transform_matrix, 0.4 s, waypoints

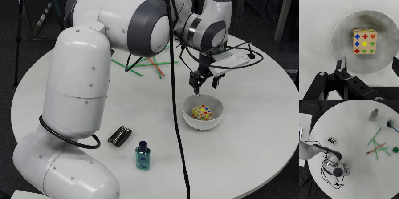R 574 -265 159, 3 -1 -100, -66 75 -3, 73. Camera -400 -254 910, 75 15 -64, 19 -98 0
matrix: -0.750 -0.661 0.026 0.574 -0.661 0.750 -0.014 -0.265 -0.010 -0.028 -1.000 0.159; gripper: 0.073

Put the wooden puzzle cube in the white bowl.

matrix: -0.747 -0.665 -0.006 0.556 -0.665 0.747 0.001 -0.261 0.004 0.005 -1.000 0.162; gripper: 0.072
